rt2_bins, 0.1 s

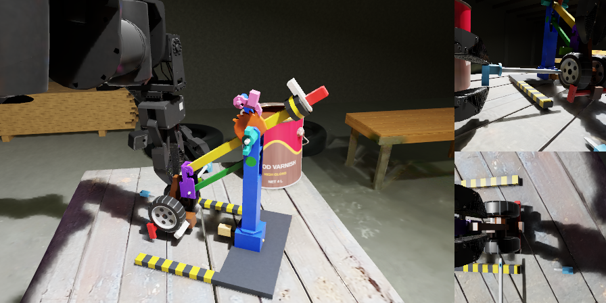R 419 27 136, 6 -2 -100, 48 88 2, 24. L 514 218 60, 51 -84 -18, -16 11 -98, 34. Camera 424 -588 467, 16 90 -41, 99 -17 0

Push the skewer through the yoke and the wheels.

0 128 128 128 128 128 128 190 128 128 128 128 128 128 255
